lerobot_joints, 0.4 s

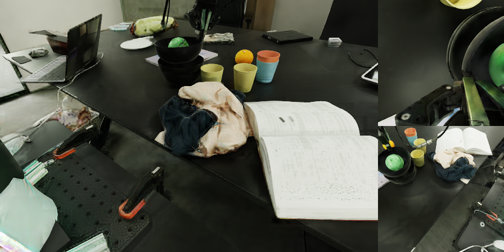R joints 7 58 14 -55 -4 104 -48, 712 213 150, -18 9 -98, -88 42 20, 4. Camera 56 -314 371, 60 54 -59, 66 -75 -3
{"j1.pos": 6.8, "j2.pos": 58.0, "j3.pos": 13.6, "j4.pos": -55.0, "j5.pos": -4.3, "j6.pos": 104.2, "j7.pos": -48.1, "grip.pos": 4}

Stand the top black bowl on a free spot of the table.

{"j1.pos": 9.9, "j2.pos": 46.9, "j3.pos": 16.1, "j4.pos": -71.2, "j5.pos": -3.7, "j6.pos": 109.6, "j7.pos": -41.6, "grip.pos": 0}
